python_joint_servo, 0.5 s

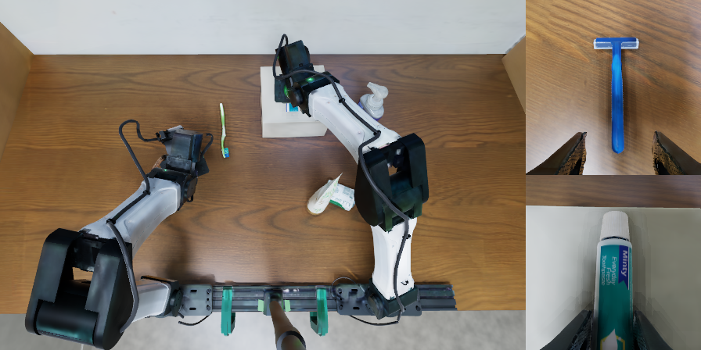R joints 24 130 107 -30 13 18, 551 -50 119, 62 3 -78, 4 -100 0, 26. L joints -13 89 41 -9 -19 -28, 353 236 70, 56 23 -80, 38 -93 0, 42. Camera 62 31 792, 32 0 -95, 0 -100 0
right.servo_j([0.423, 2.274, 1.874, -0.527, 0.228, 0.315])
right.gripper.move(0.026)
left.servo_j([-0.220, 1.554, 0.711, -0.162, -0.331, -0.486])
left.gripper.move(0.042)

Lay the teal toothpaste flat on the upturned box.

right.servo_j([0.425, 2.283, 1.878, -0.540, 0.240, 0.321])
right.gripper.move(0.015)
left.servo_j([-0.222, 1.556, 0.713, -0.162, -0.338, -0.490])
